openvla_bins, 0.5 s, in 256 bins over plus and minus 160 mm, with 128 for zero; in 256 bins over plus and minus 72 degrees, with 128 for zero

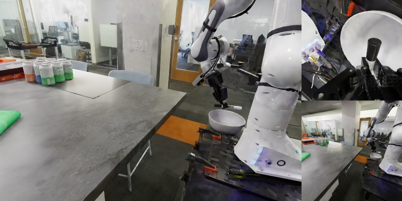R 363 27 861, 27 95 -16, 4 16 99, 16. Camera 355, 5 -92 -40

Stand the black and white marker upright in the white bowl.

128 128 128 128 128 128 1
